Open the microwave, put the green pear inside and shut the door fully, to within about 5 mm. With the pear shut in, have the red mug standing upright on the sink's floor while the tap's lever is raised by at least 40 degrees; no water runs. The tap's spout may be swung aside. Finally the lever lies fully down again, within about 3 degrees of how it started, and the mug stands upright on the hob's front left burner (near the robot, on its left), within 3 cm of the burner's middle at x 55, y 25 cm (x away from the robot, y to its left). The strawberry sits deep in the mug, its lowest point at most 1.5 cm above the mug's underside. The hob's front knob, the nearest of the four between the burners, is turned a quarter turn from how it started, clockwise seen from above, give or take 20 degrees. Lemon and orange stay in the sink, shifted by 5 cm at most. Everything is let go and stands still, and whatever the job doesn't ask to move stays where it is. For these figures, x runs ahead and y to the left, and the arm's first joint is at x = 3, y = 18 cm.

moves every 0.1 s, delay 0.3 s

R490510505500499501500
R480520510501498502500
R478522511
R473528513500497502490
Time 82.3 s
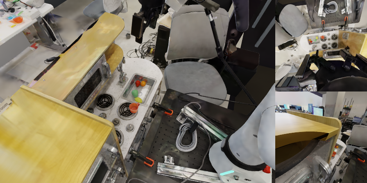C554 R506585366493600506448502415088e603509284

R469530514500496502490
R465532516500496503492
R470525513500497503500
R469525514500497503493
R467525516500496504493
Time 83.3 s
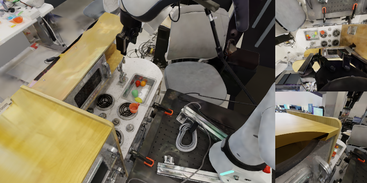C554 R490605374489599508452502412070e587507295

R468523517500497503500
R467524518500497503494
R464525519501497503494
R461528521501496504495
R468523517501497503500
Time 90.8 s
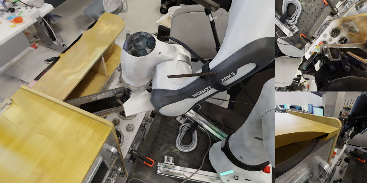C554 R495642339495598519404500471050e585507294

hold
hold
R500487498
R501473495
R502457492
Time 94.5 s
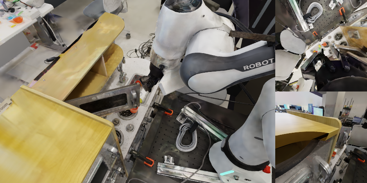C554 R515626343494599514412501453050e616512285

R494526532502497500500
R490527535503498499505
R487527538503498499505
R484530542503498499500
R487524533
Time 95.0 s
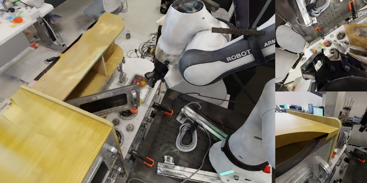C554 R519634356491599512415499447050e608510291

R485526533
R483527534
R481529538
R485524531
R485525533501500500500
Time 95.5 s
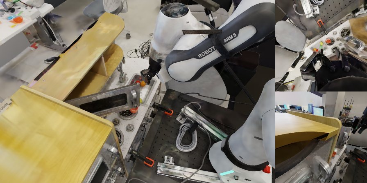C554 R516642367493599513415501447055e591508299

R484526535
R483528541
R487523534
R487525535503499499500
R486527537503499500500
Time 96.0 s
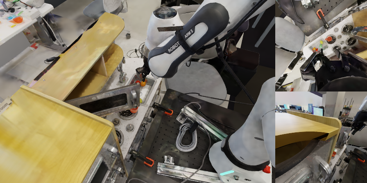C554 R511650377492599511415499447055e576510306

R486530542
R491524535
R492527536503500500506
R490529536503501500506
R488532539503501500500
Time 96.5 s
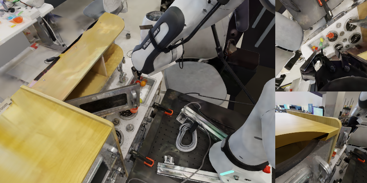C554 R506659388492599511415499447055e559516313

R491526533503501500500
R491530533503501500500
R491533533503502501500
R490537535503502501500
R493529530503502501500
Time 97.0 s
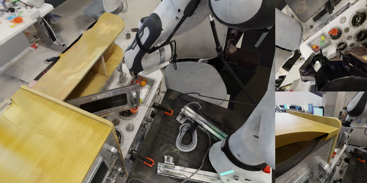C554 R503669398493599511415500447061e549525321

R494533529503502501500
R493535528503502501500
R492540529503503502500
R494531525503502502500
R495534524504503501500
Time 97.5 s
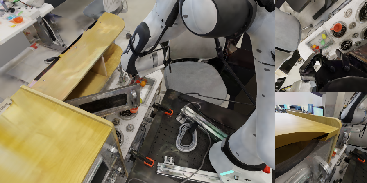C554 R500681406493599511414500449061e542534330

R496537524504503501500e486536519
R495542524504504502500
R495533520504503502500
R496535521504503501500
R497534521504503501500
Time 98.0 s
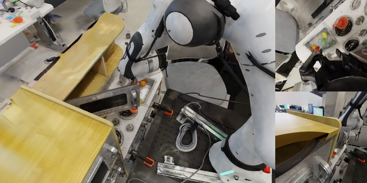C554 R498695411494599511412500452061e537545337

R496532521504503502500
R496530520504504502500
R497522519504503502500
R498517518504503502500
R497513516503503502500
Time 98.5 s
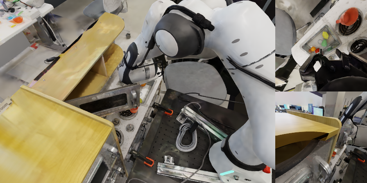C554 R497708414494599512411500455061e533557342

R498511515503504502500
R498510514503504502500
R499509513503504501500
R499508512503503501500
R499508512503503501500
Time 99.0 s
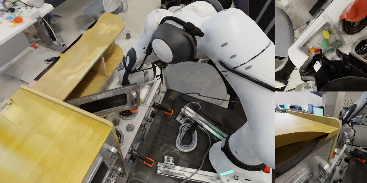C554 R496715416494599512410500456061e532564344

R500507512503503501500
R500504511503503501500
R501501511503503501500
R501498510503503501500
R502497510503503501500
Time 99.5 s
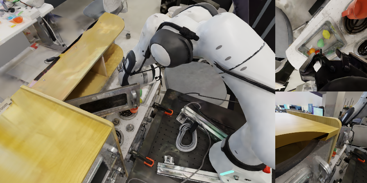C554 R495719417494599512410500457061e532568345

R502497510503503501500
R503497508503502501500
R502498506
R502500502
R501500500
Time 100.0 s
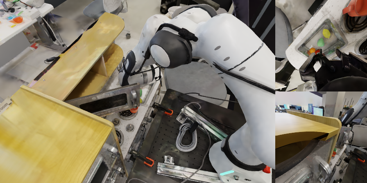C554 R495719419493599514409500458061e532569346

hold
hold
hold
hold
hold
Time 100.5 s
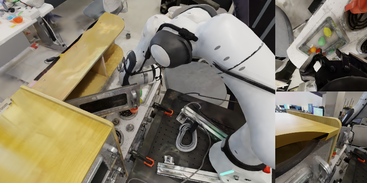C554 R496719420493599515409500459061e532570346

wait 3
R507512502
R513524504
R517536507
R518543511
R511543513
R504540514
R497534513
R493530513
